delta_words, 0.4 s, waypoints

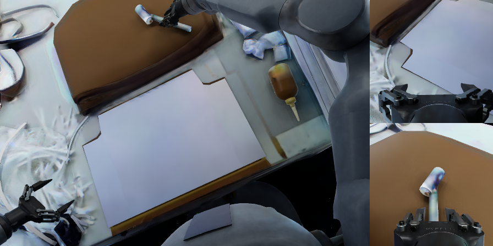R -230 804 577, -66 71 25, 42 6 91, 40. L -531 780 2, 38 77 52, 81 0 -59, 103. Camera 897, -18 95 24, 98 19 0

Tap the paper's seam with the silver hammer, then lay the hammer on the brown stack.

R left 1 down 1 near 2 open 1 L right 0
